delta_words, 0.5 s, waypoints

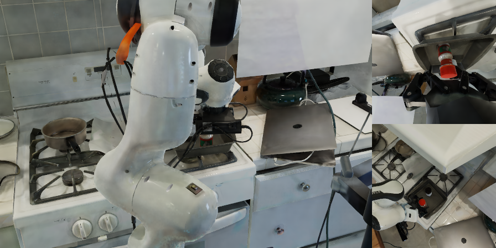R 76 633 1160, -5 80 60, -100 0 -7, 69. Camera 748, 0 48 88, 100 0 0

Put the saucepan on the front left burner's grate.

R left 2 up 28 near 2 tipaway 0 close 1
